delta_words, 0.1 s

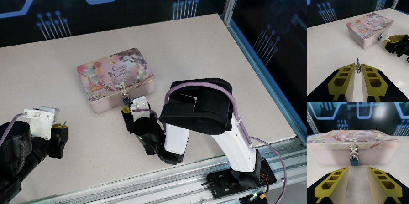R -71 659 409, -39 21 90, 91 -1 40, 40. L -266 572 282, 16 55 82, 98 1 -20, 12. Camera 702, 0 84 54, 100 0 0

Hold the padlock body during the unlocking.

R left 14 down 9 away 10 tipnear 1 ccw 2 tipright 1 L right 0 close 12
